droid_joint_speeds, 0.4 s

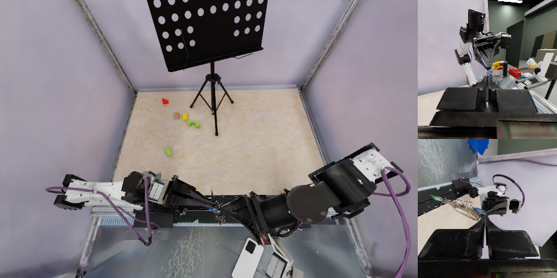R joints 114 64 91 -55 7 -78, -67 -8 413, -27 85 -45, 3 47 88, 2. L joints -90 33 29 31 17 -4, -47 34 390, -29 -85 45, -96 29 -7, 2. Camera -111 19 860, 48 3 -87, 0 -100 -4

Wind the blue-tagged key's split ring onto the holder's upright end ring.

[0.21, 0.09, 0.05, -0.08, 0.44, 0.06, 1.00, -0.11, -0.03, 0.01, -0.07, -0.21, 0.12, 1.00]
